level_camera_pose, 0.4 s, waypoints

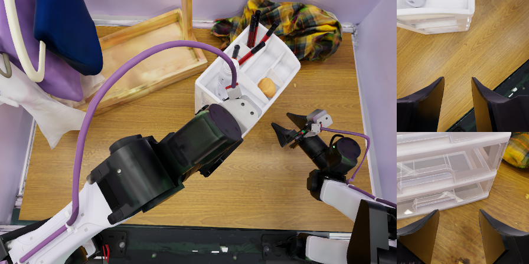R 263 742 224, -54 15 83, 83 -1 55, 54. L 28 517 103, 45 78 44, 69 1 -72, 38. Camera 826, 1 97 24, 100 -1 0
R566685306446515583583499555054 L507629276545578544569501428038

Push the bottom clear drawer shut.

R572677303446518582584501555054
